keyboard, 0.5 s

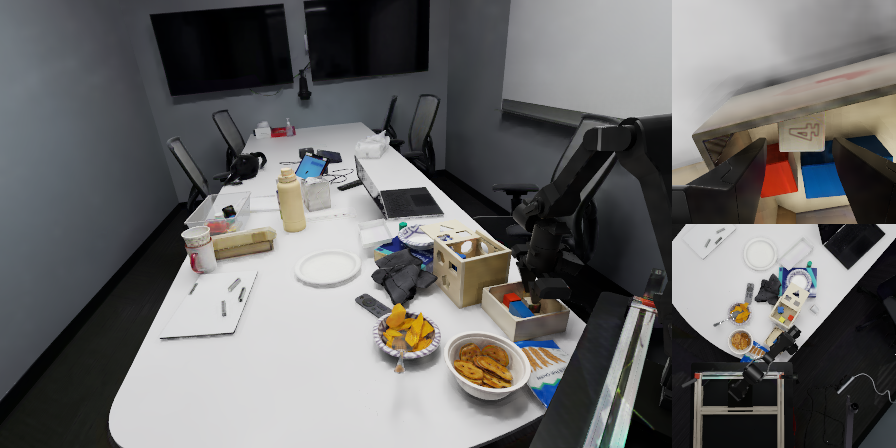R 425 549 704, -4 100 6, -10 5 -99, 38. Camera 602, -4 41 91, 100 10 0

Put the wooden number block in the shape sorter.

> f13
